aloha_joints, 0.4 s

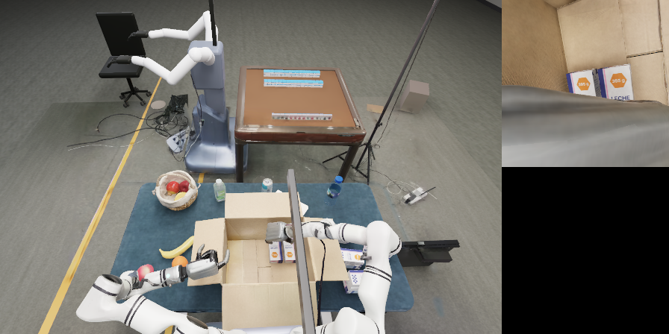R joints 75 -62 21 -90 -41 -13 -64, 408 -91 167, -19 -33 -92, 17 92 -37, 82, tips -28 80 131, -43 149 141, -39 72 81, -50 83 67, -67 79 58. L joints -30 -54 -3 -88 140 90 66, 319 188 310, 81 -27 -53, -29 -95 4, 87, tips 27 74 134, 48 149 144, 39 75 76, 52 82 65, 66 79 53. Camera -119 77 1277, 66 -3 -75, -3 -100 1
[-0.531, -0.940, -0.048, -1.530, 2.450, 1.579, 1.149, 0.84, 0.027, 0.074, 0.134, 0.048, 0.149, 0.144, 0.039, 0.075, 0.076, 0.052, 0.082, 0.065, 0.066, 0.079, 0.053, 1.302, -1.078, 0.359, -1.570, -0.717, -0.221, -1.109, 0.78, -0.028, 0.080, 0.131, -0.043, 0.149, 0.141, -0.039, 0.072, 0.081, -0.050, 0.083, 0.067, -0.067, 0.079, 0.058]

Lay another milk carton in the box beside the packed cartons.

[-0.531, -0.940, -0.048, -1.530, 2.450, 1.579, 1.149, 0.90, 0.026, 0.075, 0.133, 0.048, 0.148, 0.145, 0.039, 0.075, 0.076, 0.052, 0.082, 0.065, 0.066, 0.079, 0.053, 1.215, -0.602, 0.347, -1.889, -0.588, -0.156, -0.906, 0.85, -0.028, 0.080, 0.131, -0.043, 0.149, 0.141, -0.039, 0.072, 0.081, -0.050, 0.083, 0.067, -0.067, 0.079, 0.058]
